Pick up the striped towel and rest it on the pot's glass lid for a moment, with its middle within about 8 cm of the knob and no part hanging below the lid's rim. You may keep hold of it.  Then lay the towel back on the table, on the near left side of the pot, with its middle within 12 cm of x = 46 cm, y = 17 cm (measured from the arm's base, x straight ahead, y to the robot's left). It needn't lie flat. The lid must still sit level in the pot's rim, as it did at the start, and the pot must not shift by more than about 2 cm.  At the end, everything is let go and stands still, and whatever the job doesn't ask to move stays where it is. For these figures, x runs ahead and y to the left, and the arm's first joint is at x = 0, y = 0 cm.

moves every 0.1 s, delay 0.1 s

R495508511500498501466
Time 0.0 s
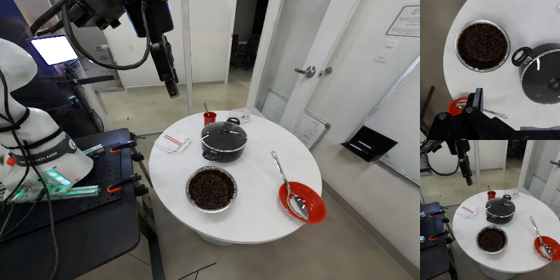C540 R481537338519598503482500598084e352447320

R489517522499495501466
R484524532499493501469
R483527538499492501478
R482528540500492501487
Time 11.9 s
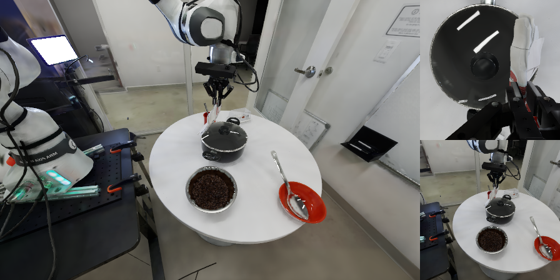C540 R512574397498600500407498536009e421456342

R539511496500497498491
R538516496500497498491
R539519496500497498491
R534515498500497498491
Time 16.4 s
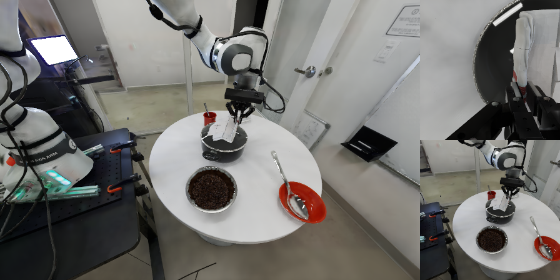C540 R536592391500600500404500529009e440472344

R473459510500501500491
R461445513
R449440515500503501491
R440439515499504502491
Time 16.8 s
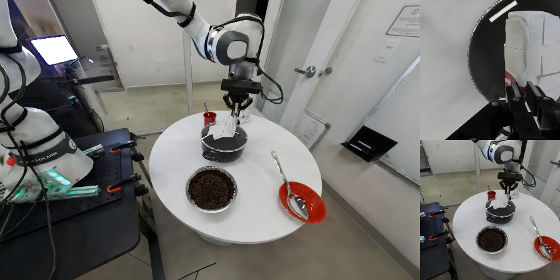C540 R531582395502600501404501528009e434466343

R439452513498504502491
R441464512498504502491
R444474512498505502491
R459485508499505503491
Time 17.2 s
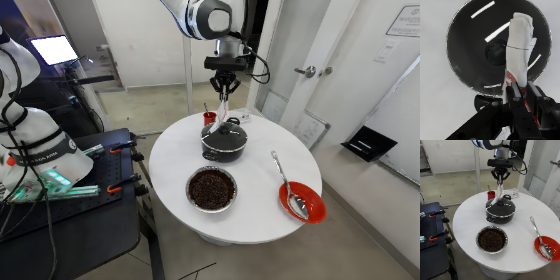C540 R516568400502600501404502528009e421456343

R460489509499504503491
R459490511499504503491
R454490515499504502491
R462490513499504502491
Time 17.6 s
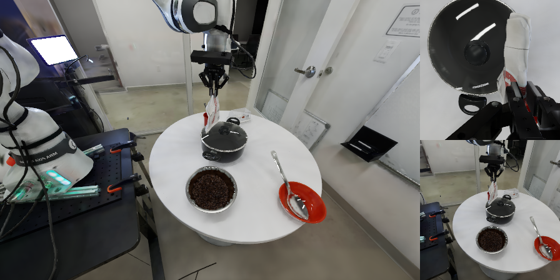C540 R507565403501600501404501529009e414451343

R461491514499504501491
R459493515499504501491
R455494517500504501491
R464495514500504500491
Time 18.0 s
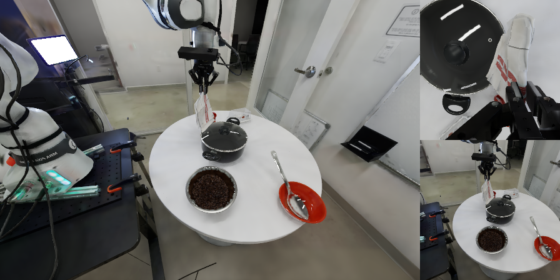C540 R494564407500600500404500530009e406448343

R467504514500504500491
R469514514500504499491
R467523516501504500491
R473533514501504500491
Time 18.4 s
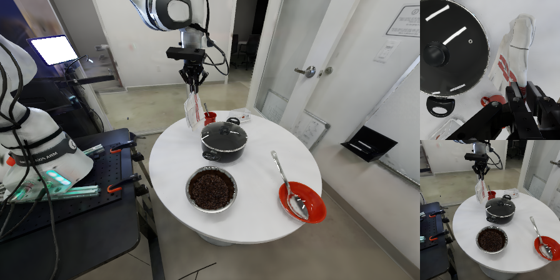C540 R484566411500600499405500530009e401447343

R480539512501504500491
R487544510501504500491
R495534509500504500491
R496536511500503500491
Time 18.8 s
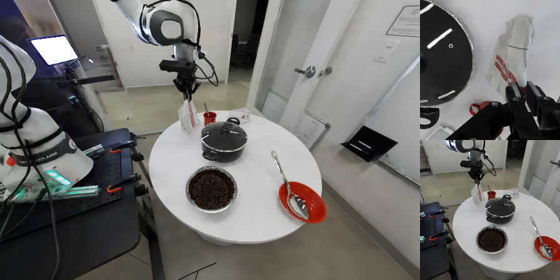C540 R476577412499600500405499532009e403448345

R496538512500503499491
R493543513500503499491
R495535512499503500491
R491535513499503500491
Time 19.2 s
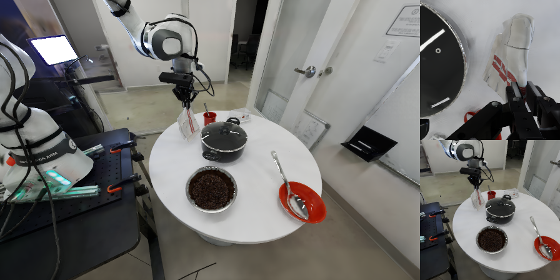C540 R474588413500600500405499532009e408450347

R488535515500503499491
R484539516500503499491
R487531514500503499491
R484531515500503500491
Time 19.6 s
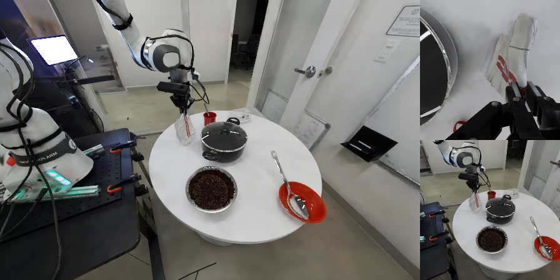C540 R469597416500600500406499533009e413453350

R481532516499503500491
R476535517499503499491
R482528515499503499491
R480530515500503500491
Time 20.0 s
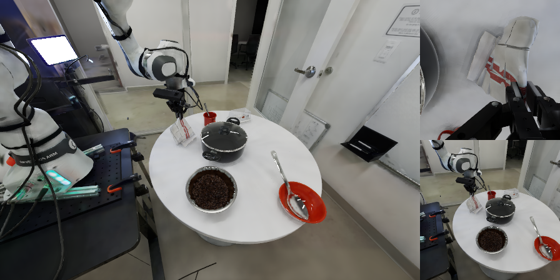C540 R462606419499600500406499534009e417456354

R480532515500503500491
R477537516500503499491
R482531513499503499491
R481533514499503500491
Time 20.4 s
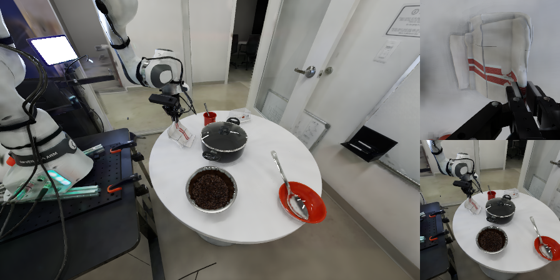C540 R454614422499600501406499534009e419460359

R481535515499503499491
R482537516499503499491
R486533514
R489531514
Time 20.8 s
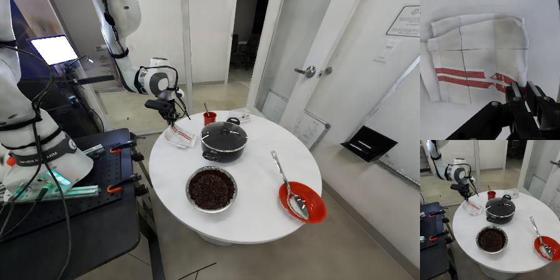C540 R447622424499600500406499535009e420464366

R493528514
R495526513
R496524513
R498522512
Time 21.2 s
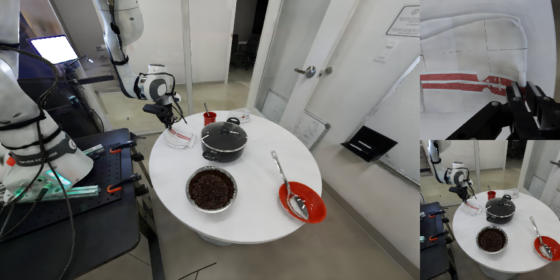C540 R442628426499600500407499536009e421468371

R499520511
R500518510
R500517510
R500517510
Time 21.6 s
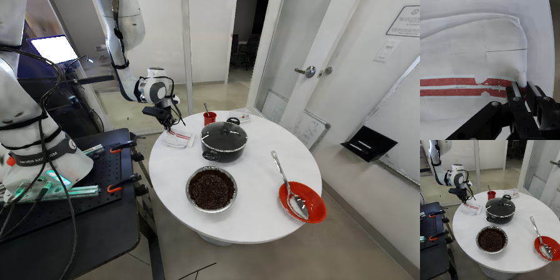C540 R441632427499600500407499536009e421470374

R500516510
R501514509
R502512508
R503510507
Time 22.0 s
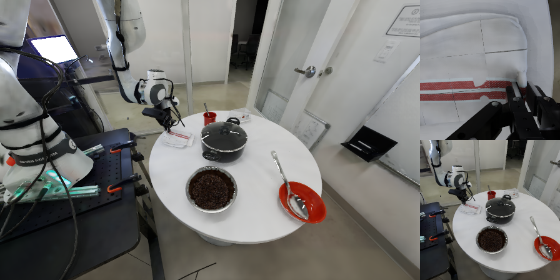C540 R439634427499600500407499536009e421472376

R504509507
R504508507
R504508507
R503508506
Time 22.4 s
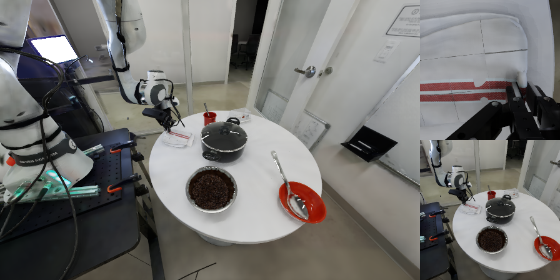C540 R440635428499600500407499536009e421473377

R502506504
R501504502
hold
hold
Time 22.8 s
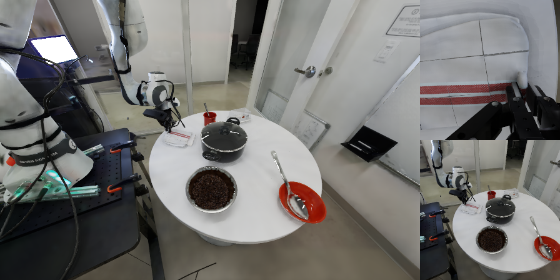C540 R440637429500600500407500537009e421475379

R500498499
R500498498
R500498498
R500498498
R500498498
R500498498
R500498498
R500498498
R500498498
R500498498
R500498498
R500498499
R500498499
R499498498
R499499498
R499499498
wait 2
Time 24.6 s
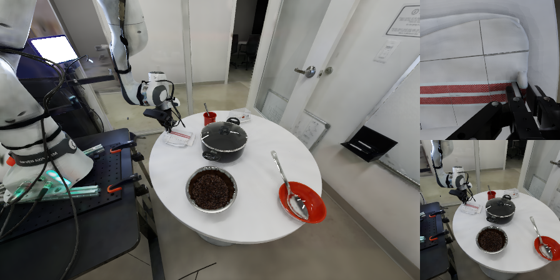C540 R440636429500600500407500537009e421474379

R499499500500501500540
R500497500500501500540
R500489500500501500540
R500481501500501500540
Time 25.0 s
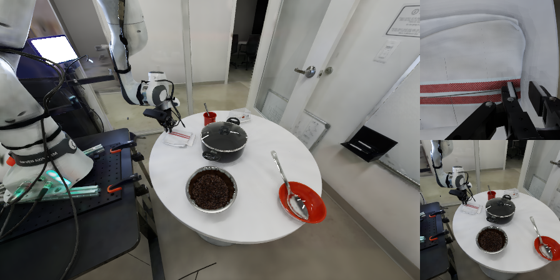C540 R440636429500600499407500537019e421474378

R499460501501500500540
R497442502501500501540
R497428501501500501540
R497420499501500501532
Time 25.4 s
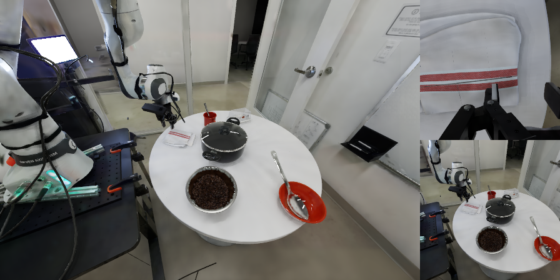C540 R441626430500600500408500538056e418467372

R497441497500499500523
R496465495500499500515
R494486496500499501507
R493499500
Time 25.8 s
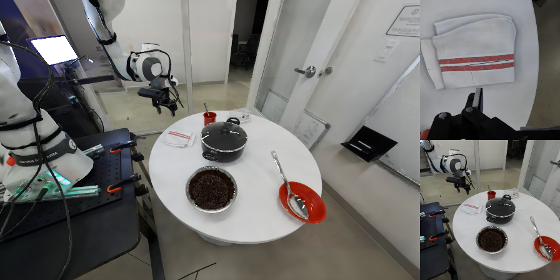C540 R442608429502600499408502539084e411456362

R494503503501499503500
R496503505502499503500
R498502506
R499502505
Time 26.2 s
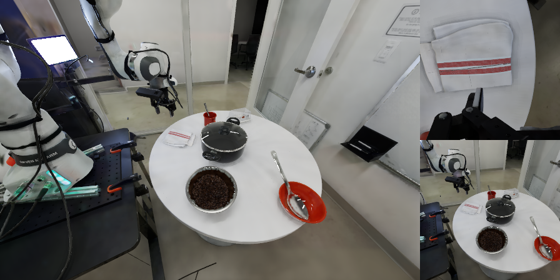C540 R441608428501600499408501538084e410456361

R500503505
R500503504
R501502504
R502501505
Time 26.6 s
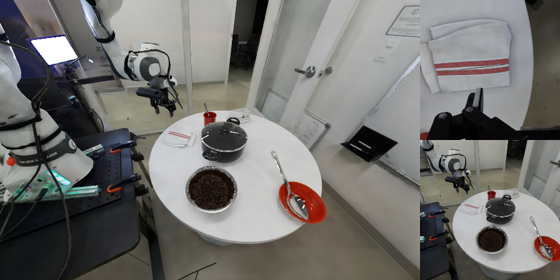C540 R440609428499600499407500538084e411456361

R502500505
R501500503
hold
hold
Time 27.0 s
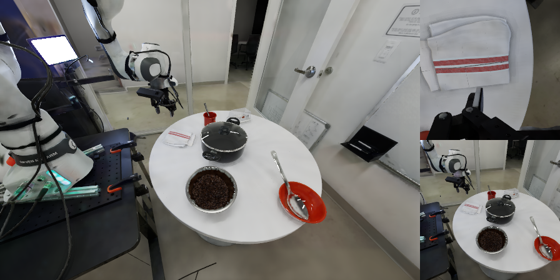C540 R440609429499600500407500538084e411456361

hold
hold
hold
hold
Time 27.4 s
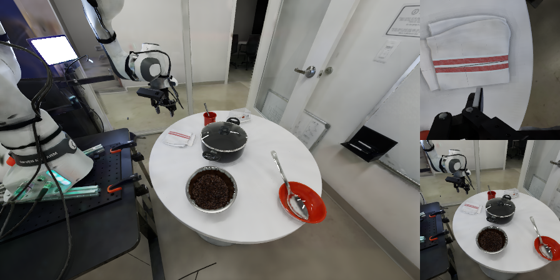C540 R440609429499600500407499538084e411456361

hold
hold
hold
hold
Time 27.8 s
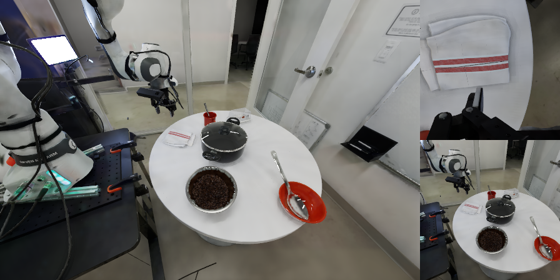C540 R440609429499600500407499538084e411456361

hold
hold
hold
hold
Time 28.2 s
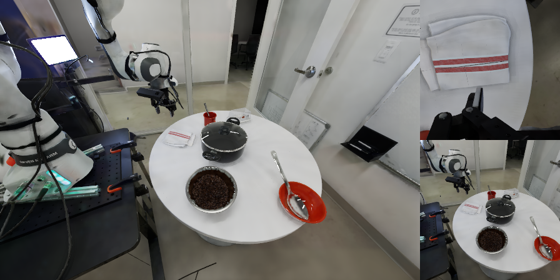C540 R440609429499600500407499538084e411456361

done
